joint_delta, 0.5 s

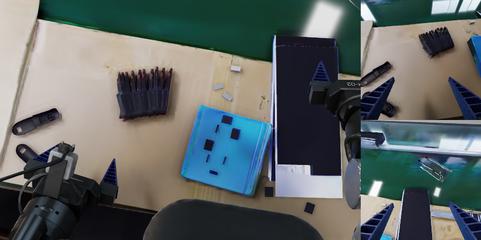R joints -12 -8 -7 -137 -14 87 -92, 443 -221 226, 80 11 -58, 14 -99 0, 103. L joints 50 17 -12 -141 10 28 93, 235 219 94, 79 -11 -60, -14 -99 0, 103. Camera 125 22 1117, 20 3 -98, 16 -99 0

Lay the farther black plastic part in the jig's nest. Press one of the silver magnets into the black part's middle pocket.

R449426594548460565514426 L326490571433513911390434
